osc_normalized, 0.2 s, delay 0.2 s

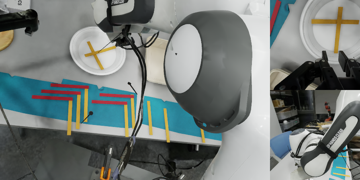R 585 224 141, 2 -1 -100, 69 72 1, 27. Camera 53 246 865, 45 -17 -88, 27 -91 31

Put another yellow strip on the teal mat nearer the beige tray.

[0.001, -0.002, -0.003, 0.000, 0.001, 0.004, 0.40]
